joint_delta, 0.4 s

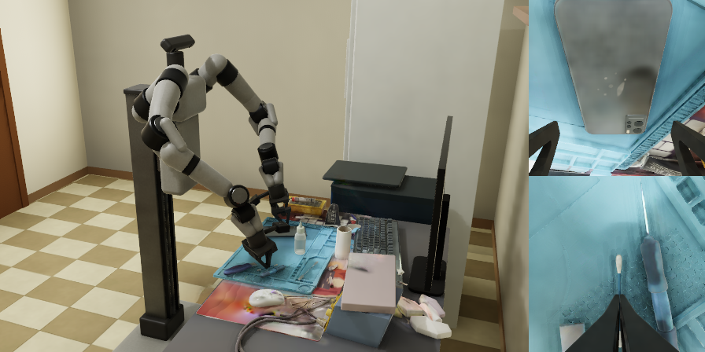R joints -41 58 -66 -86 33 26 -27, 422 -293 22, 21 26 -94, 78 -62 0, 1. L joints -37 25 -71 -103 -66 3 -80, 395 -27 60, 23 9 -97, -36 93 0, 89. Camera 900 -1663 843, -31 89 -34, 94 33 0

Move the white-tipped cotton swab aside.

R502499501501504503504512 L501498498506495503507501
